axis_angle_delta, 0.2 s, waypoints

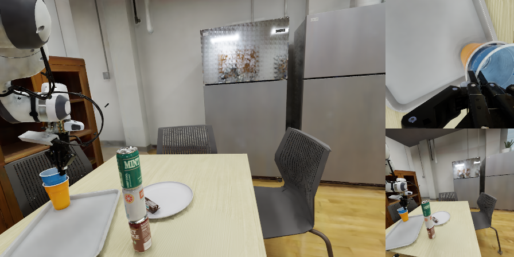R 548 417 167, -7 12 -99, -4 99 12, 5. Camera -16 -327 485, 93 30 -24, 28 -96 -8

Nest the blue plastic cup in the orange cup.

position: 0.0 0.1 -1.4; rotation: 0.57 -0.82 -0.05 1.2; gripper: 0.0
